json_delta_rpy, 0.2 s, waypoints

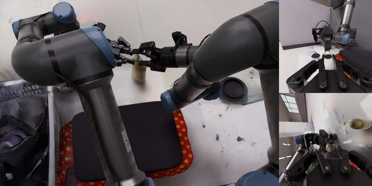R 571 -3 283, 45 79 -42, -21 -37 -91, 60. L 578 11 271, -50 -86 -9, -86 50 0, 31. Camera -125 100 1213, 50 -8 -86, -16 -99 0

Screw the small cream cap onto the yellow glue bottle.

{"right": {"position": {"x": -0.1, "y": 0.2, "z": -0.5}, "rotation": {"roll": 0.1, "pitch": 0.0, "yaw": 0.1}, "grip": 0.18}, "left": {"position": {"x": 0.0, "y": 0.2, "z": 0.6}, "rotation": {"roll": 0.0, "pitch": 0.1, "yaw": 0.0}, "grip": 0.00}}
